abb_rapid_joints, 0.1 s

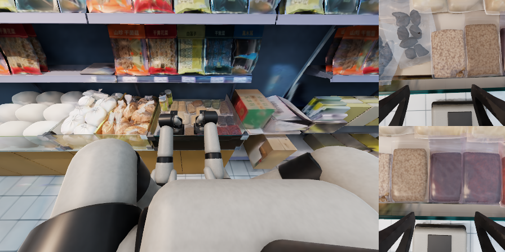R joints 15 -26 -22 -115 -31 87 2, 528 -25 121, 47 2 -88, 4 -100 0, 70. L joints 9 -3 -5 -126 3 89 9, 525 150 122, 51 -1 -86, 0 -100 1, 74. Torso joints 705. Base. Camera 65 61 643, 70 0 -72, 0 -100 0
T_ROB_R: MoveAbsJ [15.3,-26.2,-22.0,-115.2,-30.6,87.2,2.1], vmax, fine, tool0;
T_ROB_R: g_MoveTo 70.1;
T_ROB_L: MoveAbsJ [8.5,-3.1,-5.3,-126.3,2.5,89.0,8.9], vmax, fine, tool0;
T_ROB_L: g_MoveTo 74.4;
Set_torso [704.6];
Set_base [0.0,0.0,0.0];

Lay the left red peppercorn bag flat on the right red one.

T_ROB_R: g_MoveTo 70.8;
T_ROB_L: g_MoveTo 75.5;
Set_base [9.8,-2.7,0.1];
